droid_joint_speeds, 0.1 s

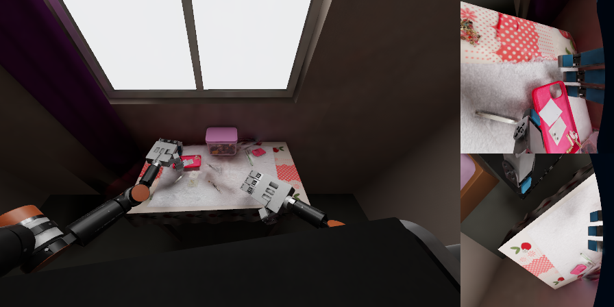R joints 110 -78 10 113 -33 -61 -148, 370 -195 75, 2 -46 -89, -99 -11 4, 141, tips -103 -34 149, -165 -202 126, -133 -217 126, -104 -235 124. L joints -124 -83 -37 46 -77 25 -132, 682 204 36, 7 9 -99, 96 27 9, 63, tips -101 51 143, -116 141 143, -84 151 141, -46 147 130. Torso joints 507. Base. Head -8 49. Camera 128 -9 707, 65 -9 -75, -14 -99 0

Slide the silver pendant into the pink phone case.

[0.00, 0.00, 0.00, 0.00, 0.00, 0.00, 0.00, 0.00, 0.000, 0.000, 0.000, 0.000, 0.000, 0.000, 0.000, 0.000, 0.000, 0.000, 0.000, 0.000, -0.05, -0.03, 0.03, -0.12, 0.09, 0.02, -0.15, 0.58, 0.000, 0.000, 0.000, 0.000, 0.000, 0.000, 0.000, 0.000, 0.000, 0.000, 0.000, 0.000, 0.000, 0.000, 0.000, 0.00, 0.00, 0.00]
